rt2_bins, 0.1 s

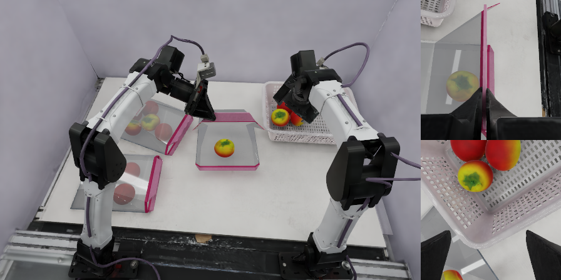R 445 -281 186, 52 -24 -82, -64 -75 -19, 88. L 377 -16 242, -15 -90 -42, -94 1 33, 3. Camera -129 -27 838, 57 3 -82, 1 -100 -3

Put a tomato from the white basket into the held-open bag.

0 134 129 123 130 129 125 9 128 128 128 128 128 128 255
